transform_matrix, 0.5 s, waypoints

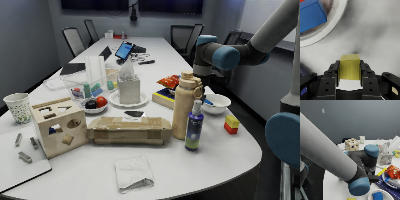R 429 -177 65, 1 -1 -100, -59 81 -1, 25. Camera 192 551 437, 51 -75 -43, -82 -57 2
matrix: -0.811 -0.585 0.009 0.429 -0.585 0.811 -0.007 -0.177 -0.003 -0.011 -1.000 0.065; gripper: 0.025

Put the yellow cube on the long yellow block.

matrix: -0.758 -0.652 0.010 0.332 -0.652 0.758 -0.009 -0.182 -0.001 -0.013 -1.000 0.108; gripper: 0.000
